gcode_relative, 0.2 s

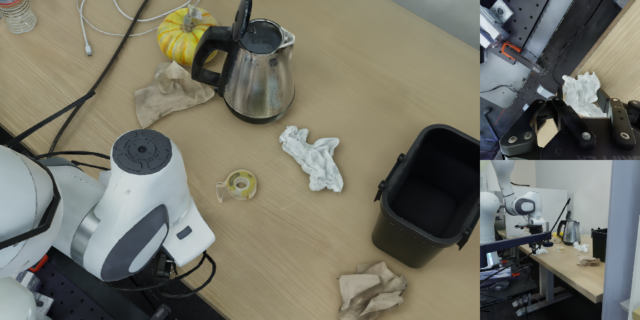R 265 -97 21, -1 0 -100, 84 55 0, 55. Camera 67 -395 965, 38 30 -88, 62 -78 0

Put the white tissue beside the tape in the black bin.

G91 G1 X0.0 Y-0.1 Z1.8 A-0.2 B-0.1 C0.0 S14.3
